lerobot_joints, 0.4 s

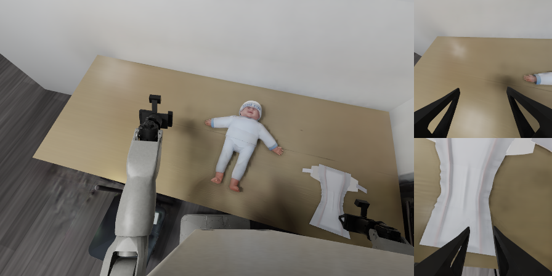R joints 39 -25 -21 81 -18 -36 19, 164 -590 38, 28 -5 -96, -18 -98 0, 44. L joints -6 8 0 -97 0 41 0, 594 284 260, 77 8 -63, -1 -99 -14, 89. Torso joints -65. Base. Head 0 66. Camera 161 61 976, 40 0 -92, 1 -100 0
{"right_j1.pos": 38.8, "right_j2.pos": -24.7, "right_j3.pos": -21.5, "right_j4.pos": 81.1, "right_j5.pos": -18.3, "right_j6.pos": -35.9, "right_j7.pos": 18.8, "right_grip.pos": 49, "left_j1.pos": -5.8, "left_j2.pos": 7.9, "left_j3.pos": -0.1, "left_j4.pos": -97.3, "left_j5.pos": -0.1, "left_j6.pos": 41.2, "left_j7.pos": -0.5, "left_grip.pos": 99, "t1.pos": -65.0, "forward.pos": 0.0, "left.pos": 0.0, "turn_left.pos": 0.0, "pan.pos": 0.0, "tilt.pos": 66.1}

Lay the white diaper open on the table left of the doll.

{"right_j1.pos": 37.8, "right_j2.pos": -24.7, "right_j3.pos": -20.8, "right_j4.pos": 79.4, "right_j5.pos": -18.0, "right_j6.pos": -34.9, "right_j7.pos": 18.8, "right_grip.pos": 49, "left_j1.pos": -5.8, "left_j2.pos": 7.9, "left_j3.pos": -0.1, "left_j4.pos": -97.3, "left_j5.pos": -0.1, "left_j6.pos": 41.2, "left_j7.pos": -0.5, "left_grip.pos": 99, "t1.pos": -65.0, "forward.pos": -0.1, "left.pos": 0.0, "turn_left.pos": 0.0, "pan.pos": 0.0, "tilt.pos": 66.1}
